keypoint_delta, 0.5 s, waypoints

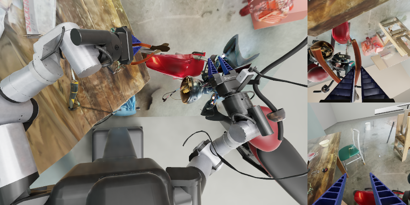R 376 544 150, -26 27 93, 96 17 22, 52. L 86 619 209, 61 72 33, -13 -32 94, 14. Camera 810, 23 97 -3, 97 -23 0

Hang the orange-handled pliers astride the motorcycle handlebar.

R440515524447437460401487484 L557500515517472512519464540
